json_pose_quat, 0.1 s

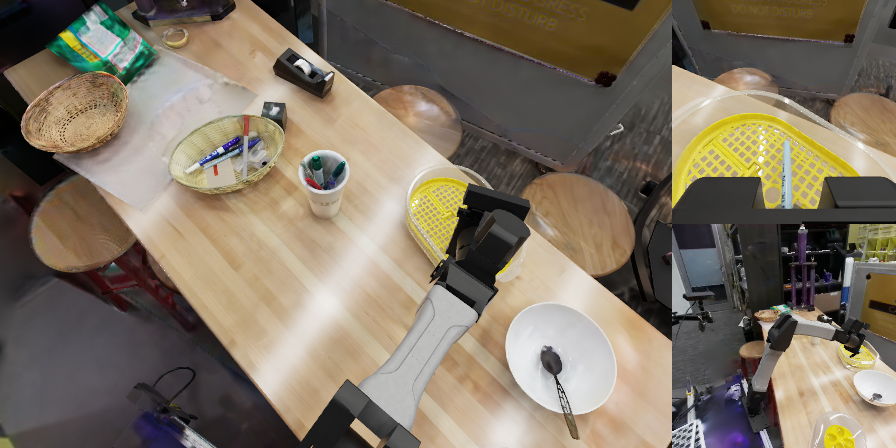R 561 -48 59, 83 15 -54, 19 -98 1, 9. Camera 157 0 786, 37 22 -90, 51 -86 0
{"arm": {"position": [0.561, -0.048, 0.059], "rotation": [0.042, -0.873, -0.084, -0.479], "gripper": 0.009}}

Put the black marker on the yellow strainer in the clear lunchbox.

{"arm": {"position": [0.565, -0.045, 0.036], "rotation": [0.053, -0.876, -0.089, -0.471], "gripper": 0.000}}
